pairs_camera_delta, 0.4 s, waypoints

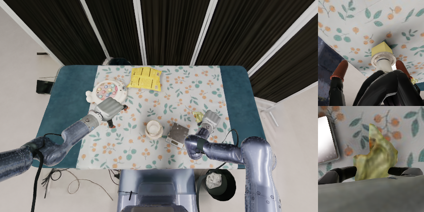R 250 84 808, -29 14 95, 66 -69 30, 49, tips -12 87 128, -23 130 145, -27 74 91, -40 77 73, -56 76 66. L -195 57 668, 35 53 77, 46 -82 35, 84, tips 27 64 143, 42 143 154, 35 73 86, 44 77 67, 58 79 57. Camera 847, 0 -39 -92

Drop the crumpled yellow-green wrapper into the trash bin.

R: position x=+33 y=+41 z=-15 rotation rx=-1.5 ry=+1.8 rz=+0.5 grip=-48 thumb thumb_x=+0 thumb_y=-1 thumb_z=+1 index index_x=+0 index_y=+1 index_z=+0 | L: position x=-29 y=-17 z=+4 rotation rx=-0.8 ry=+0.2 rz=-2.4 grip=+6 thumb thumb_x=+0 thumb_y=+1 thumb_z=+0 index index_x=+0 index_y=-1 index_z=+0
